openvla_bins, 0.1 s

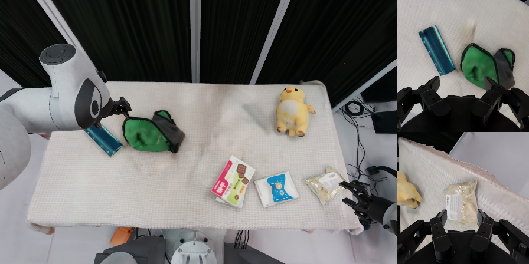R 514 213 767, -24 -16 96, 34 91 24, 60. L -289 -37 748, -2 37 93, 91 -39 17, 85. Camera 851, 1 -37 -93

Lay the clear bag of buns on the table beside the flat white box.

132 133 120 129 128 129 255 128 128 128 128 128 128 255
